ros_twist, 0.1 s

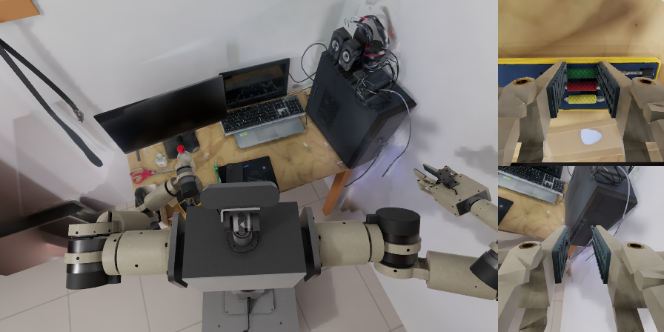R 174 -517 509, 79 4 -62, 31 -88 35, 21. L 316 210 28, 0 1 -100, -58 81 0, 29. Camera -188 -18 1236, 49 -1 -87, -5 -100 -2

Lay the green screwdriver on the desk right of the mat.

right_twist: {linear: {x: 0.000, y: 0.000, z: 0.000}, angular: {x: 0.00, y: 0.00, z: 0.00}}
right_gripper: {position: 0.020}
left_twist: {linear: {x: 0.004, y: -0.001, z: -0.002}, angular: {x: 0.00, y: -0.02, z: 0.00}}
left_gripper: {position: 0.000}
